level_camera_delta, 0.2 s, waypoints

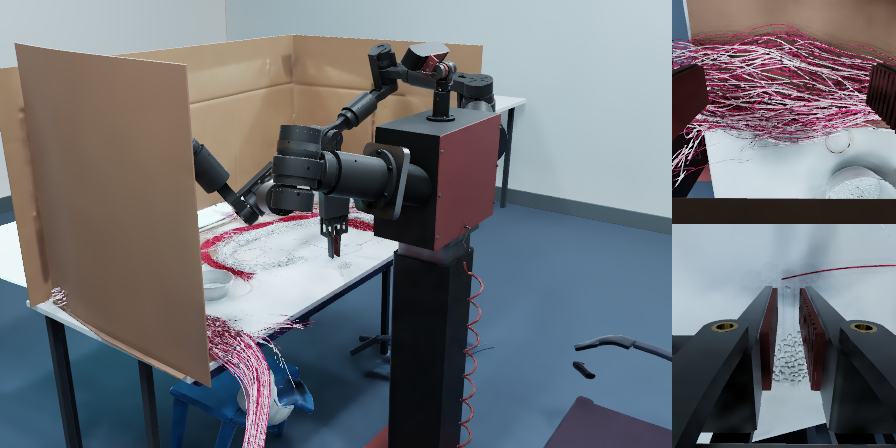R -6 817 1985, 0 100 0, 83 0 56, 13. L -388 655 1479, -1 100 -3, -82 1 58, 86. Camera 848, 0 34 94, 100 0 0

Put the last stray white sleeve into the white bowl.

R501509501500500500499 L500500500
